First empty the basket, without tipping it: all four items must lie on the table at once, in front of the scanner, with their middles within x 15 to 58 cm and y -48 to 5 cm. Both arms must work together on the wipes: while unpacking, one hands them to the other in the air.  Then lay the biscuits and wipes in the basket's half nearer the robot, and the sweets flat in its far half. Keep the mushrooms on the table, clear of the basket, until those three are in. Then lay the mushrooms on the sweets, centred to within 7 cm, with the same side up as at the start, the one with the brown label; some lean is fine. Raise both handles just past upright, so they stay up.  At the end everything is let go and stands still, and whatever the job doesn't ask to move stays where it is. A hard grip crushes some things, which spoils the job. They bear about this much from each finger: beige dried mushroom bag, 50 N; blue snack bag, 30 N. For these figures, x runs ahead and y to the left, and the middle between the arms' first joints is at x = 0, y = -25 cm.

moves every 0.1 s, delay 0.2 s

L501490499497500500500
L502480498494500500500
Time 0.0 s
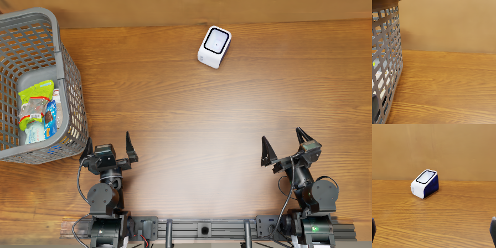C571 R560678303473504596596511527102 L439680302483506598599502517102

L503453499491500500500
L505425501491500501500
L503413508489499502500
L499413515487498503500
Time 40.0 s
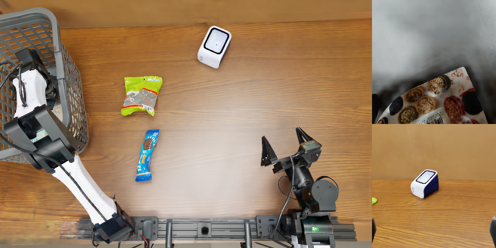C571 R560679303473504596596511527102 L373718344466594505515500599102

L501507498
L501507498
L501507498
L501506498
L500506497
L500506498
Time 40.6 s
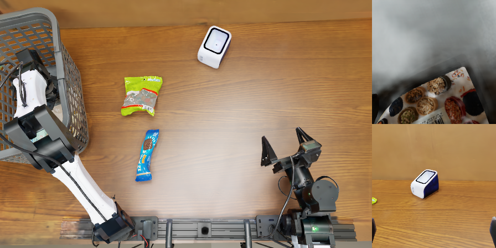C571 R560679303473504596596511527102 L372718344466594505516501599102

L500506498
L500506498
L500506498
L500506498
L500505498
L500506498
L500506498
L501503495
L503500492
L504500488
L505500485
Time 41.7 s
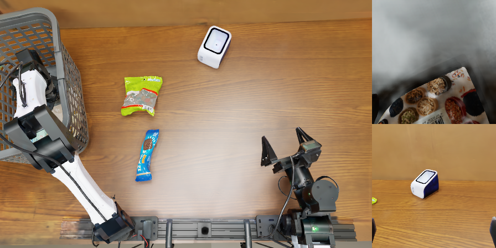C571 R560679303473504596596511527102 L372718344466594505516501599102

L506501483
L507501483
L507501487
L506501489
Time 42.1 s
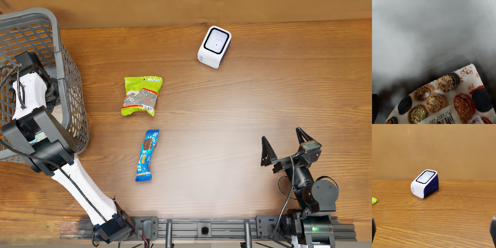C571 R560679303473504596596511527102 L373718342465594506517500599102

L505501491
L505501491
L505501491499499498495
L505501491499499498495
L505501491499499498491
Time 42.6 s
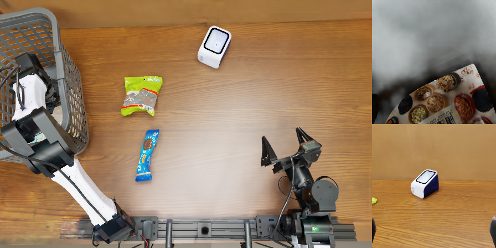C571 R560679303473504596596511527102 L373718341465593506517500598101

L506501492499499498491
L506501493499499498491
L506501494499499498491
L507501495499499498491
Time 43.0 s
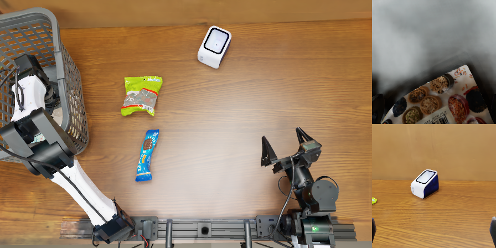C571 R560679303473504596596511527102 L372718340465594506517500599091

L507502495499499497491
L507502495499499497491
L508502496499499497491
L509502496499499497491
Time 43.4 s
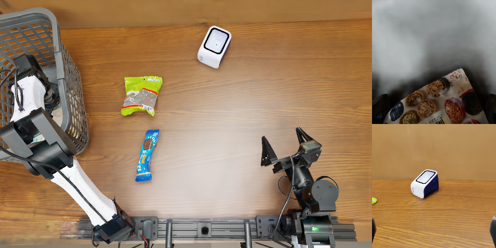C571 R560679303473504596596511527102 L372718340464593507517499599083

L509502496499499497491
L509502496499499497491
L510502496499499497491
L510502496499499497491
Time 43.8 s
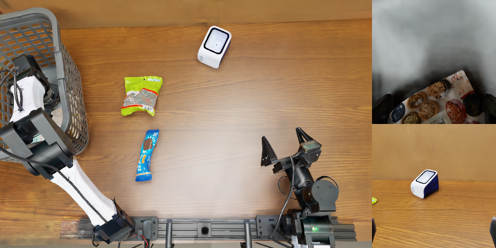C571 R560679303473504596596511527102 L371717340464593507517499599077

L510502496499499497495
L510502497499499497495
L510502497499499497495
L510502497499499497506
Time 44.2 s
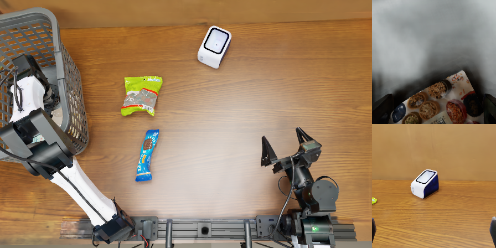C571 R560679303473504596596511527102 L371717340464593507517499599076

L510502497499499497500
L510502497499499497500
L510502496499499497500
L510502497499499497500
L510502496499499497500
L510502496499499497500
L510502497499499497500
L510502497499499497500
L510502497499499497500
L510502497499499497500
L510502496499499497500
L507498500499499497500
L504494505499499497500
L502488508
L498482513
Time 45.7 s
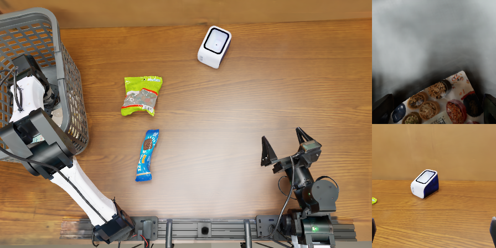C571 R560679303473504596596511527102 L371717339465594506517500599076

L495469516
L492456519504500502500
L490450519506499504500
L489448519508499505500
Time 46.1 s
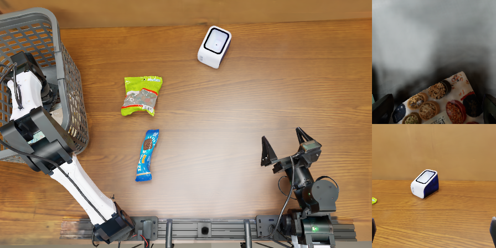C571 R560679303473504596596511527102 L372717339471596499517506598076

L492459515507499505500
L494471511506499505506
L496479508505499504500
L496480507504499504506
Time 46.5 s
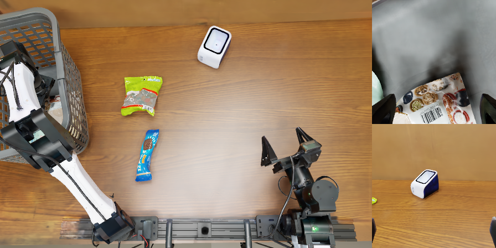C571 R560679303473504596596511527102 L371708342471596501517504598071

L500500500500500500506
hold
L500499500500500500506
L499495500
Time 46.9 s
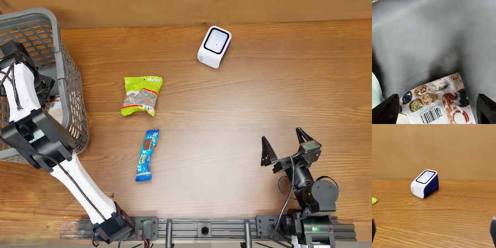C571 R560679303473504596596511527102 L371709342472596501517504598066

L499493501501500501506
L499492501501500502506
L499492501501500502506
L499492501501500502506
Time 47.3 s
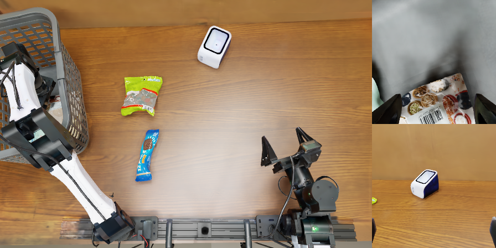C571 R560679303473504596596511527102 L371710342473596501517504598061

L499492501501500502506
L499492501501500502506
L499492501501500502506
L499492500501500502506
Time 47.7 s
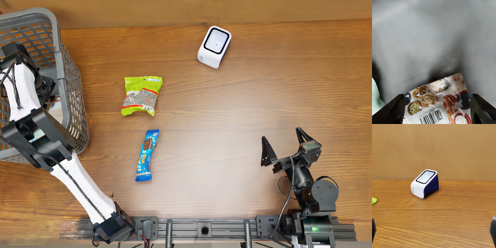C571 R560679303473504596596511527102 L371710342473596501517504598056

L498493500501500502506
L498493500501500502506
L499493500501500501506
L499493500501500501506
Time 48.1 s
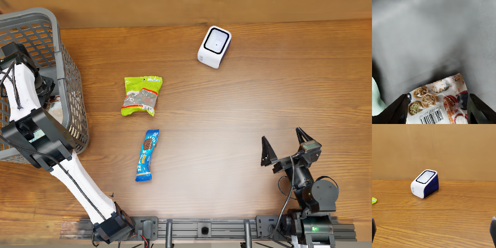C571 R560679303473504596596511527102 L371710342472596500517505598050

L499494501501500501506
L500495501501500501506
L500497500501500500506
L500499500500500500506
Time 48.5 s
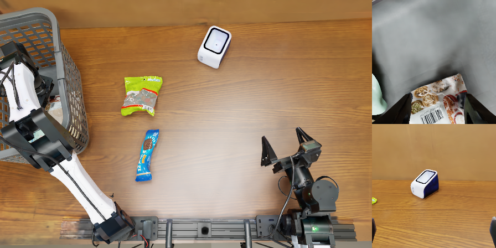C571 R560679303473504596596511527102 L371709342472596501517504598045

L500501500500500500506
L501502500500500499506
L500503500500500499506
L501502500500500499506
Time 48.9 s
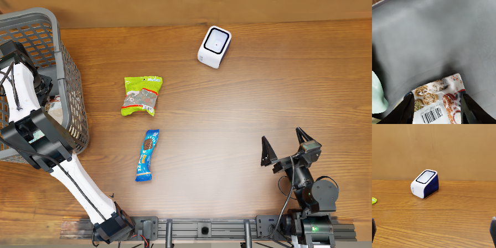C571 R560679303473504596596511527102 L370708342471596501517504599039

L501502500500500499506
L501502500500500499506
L501502500500500500506
L501502501500500500506
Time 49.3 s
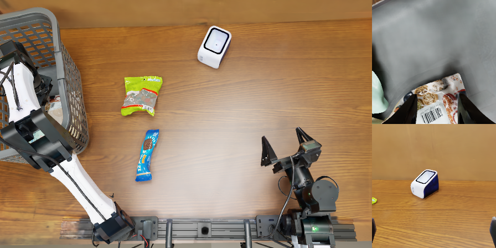C571 R560679303473504596596511527102 L370708342471596501517504599034

L501502500500500499506
L500502499500500499506
L501502500500500500506
L501502500500500499506
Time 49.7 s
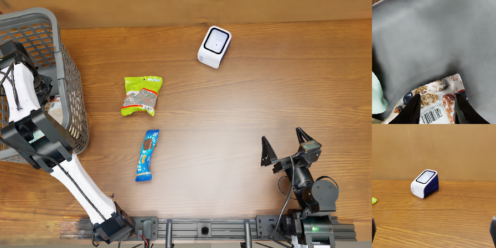C571 R560679303473504596596511527102 L370708342471596502517504599028

L501501500500500499506
L501500501500500500506
L501500501500500500506
L500500500500500500506
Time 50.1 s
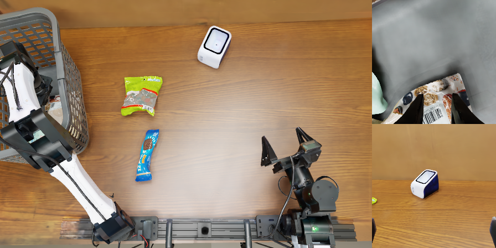C571 R560679303473504596596511527102 L371709342471596501517504598023

L500500500500500500506
L500500500500500500506
L500500500500500500506
L500500500500500500506
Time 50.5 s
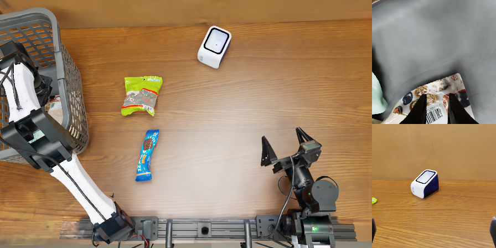C571 R560679303473504596596511527102 L371709342471596501517504598017

L500500500500500500506
L500500500500500500506
L500500500500500500506
L500500500500500500506
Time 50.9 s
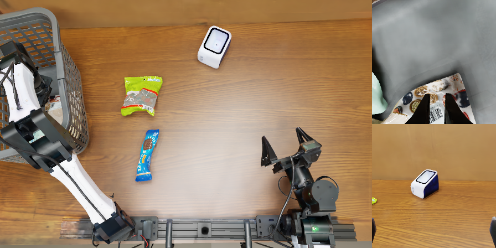C571 R560679303473504596596511527102 L371709342471596501517504598012

L500500500500500500506
L500500500500500500506
L500500500500500500506
L500500500500500500506
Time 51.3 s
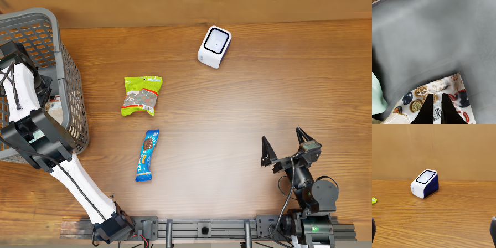C571 R560679303473504596596511527102 L371709342471596501517504598006

L500500500500500500506
L500500500500500500506
L500500500500500500506
L500500500500500500506
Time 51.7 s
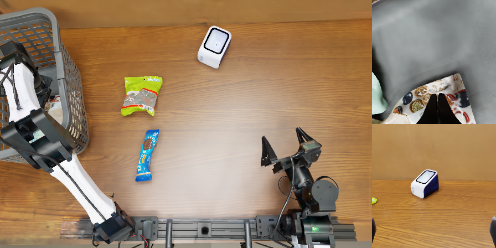C571 R560679303473504596596511527102 L371709342471596501517504598001

hold
L499494501500500500540
L498488503500500500540
L502482503501500500540
L504480504503499500535
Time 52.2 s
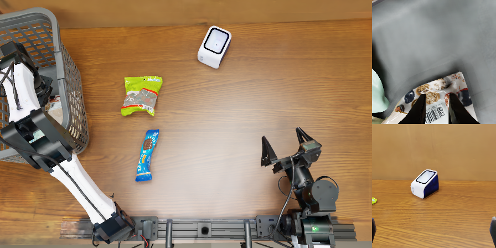C571 R560679303473504596596511527102 L371708341472596500517505598029

L511484496503498499540
L514478495504498499525
L515476494505498499520
L515480495504499499512
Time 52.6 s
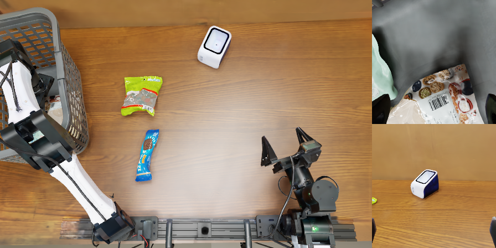C571 R560679303473504596596511527102 L373704340474596500516505599086

L513491497502499499506
L509498500
L506501501
L504500502
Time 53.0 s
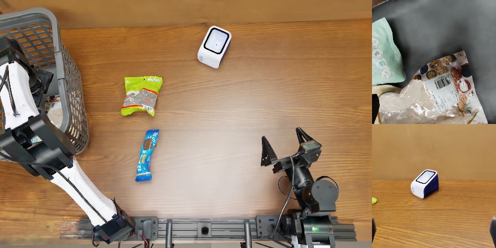C571 R560679303473504596596511527102 L375698338474596503514501599102

L504499502
L504499502
L503499502
L502499501
L500497501
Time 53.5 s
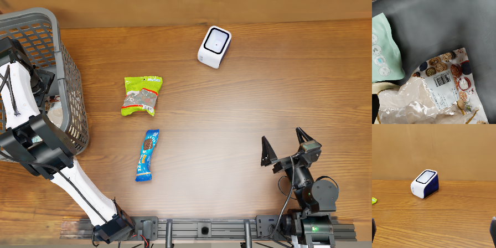C571 R560679303473504596596511527102 L376699338474597502514501599102

L500498500
hold
hold
hold
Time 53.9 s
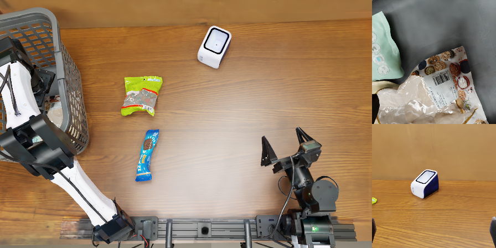C571 R560679303473504596596511527102 L377699338474597503514501599102

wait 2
L498509504500501503500
L497519507501501505500
L496529505499501505500
L495534501497501505500
